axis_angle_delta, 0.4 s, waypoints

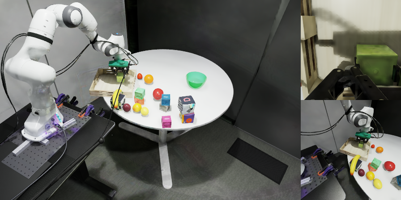R 620 -73 41, 0 0 -100, -41 91 0, 48. Camera -551 -917 1039, 68 34 -65, 46 -89 1

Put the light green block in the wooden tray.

position: -0.1 -0.1 0.2; rotation: -0.95 0.27 -0.16 0.2; gripper: 0.8
